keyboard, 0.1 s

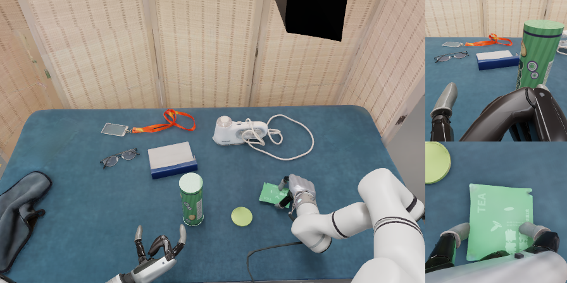R 236 922 547, -41 91 10, 30 3 95, 61, tips 13 85 132, 4 134 157, -7 76 90, -25 81 80, -43 81 72. L -124 789 370, -3 18 98, 100 0 3, 94, tips 17 68 142, 28 150 151, 30 76 89, 42 82 72, 60 82 66. Camera 937, 1 76 65, 100 -2 0

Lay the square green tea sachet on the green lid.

R> x5 L> z4
